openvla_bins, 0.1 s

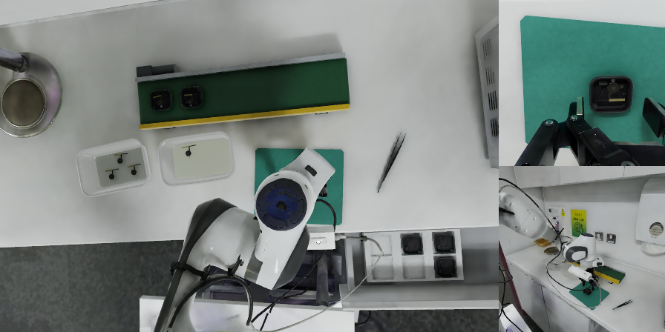R 99 50 871, 17 -1 99, -98 6 17, 65. Camera 917, -17 1 -99

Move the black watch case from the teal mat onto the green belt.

128 128 128 128 128 128 188
